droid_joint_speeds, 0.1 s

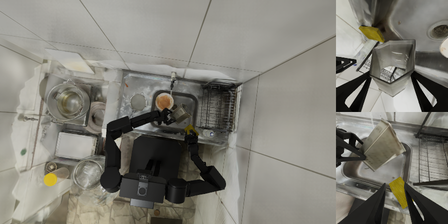R joints -6 56 29 -128 -47 -32 52, 368 -261 167, 68 19 -71, 27 -96 0, 40. L joints 57 -15 -84 75 -89 5 30, 463 -118 119, 11 -83 -54, 73 43 -52, 87. Camera 410 -85 1566, 6 1 -100, 16 -99 0

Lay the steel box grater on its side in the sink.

[0.00, 0.00, 0.00, 0.00, 0.00, 0.00, 0.00, 0.60, 0.10, 0.22, -0.42, -0.16, -0.57, -0.15, 0.52, 0.53]
